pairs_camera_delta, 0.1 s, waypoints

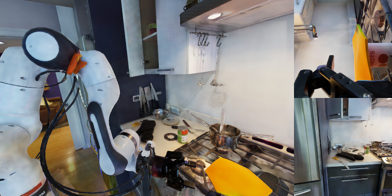R 173 276 422, 93 3 -37, 6 97 25, 88. Camera 555, -8 -97 -23

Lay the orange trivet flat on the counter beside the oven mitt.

position x=+45 y=+12 z=-23 rotation rx=-0.4 ry=+0.2 rz=-0.2
